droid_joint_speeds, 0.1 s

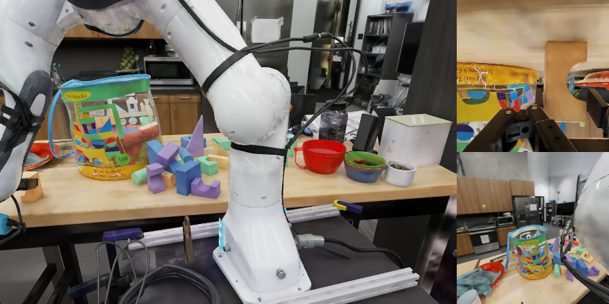R joints 57 43 26 -106 -83 93 146, 320 525 57, 87 -28 -41, 30 95 -1, 48. Camera -494 203 421, 89 -26 -37, -28 -96 0

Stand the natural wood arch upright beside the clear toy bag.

[0.02, -0.11, 0.06, -0.02, 0.08, -0.08, -0.07, 0.25]
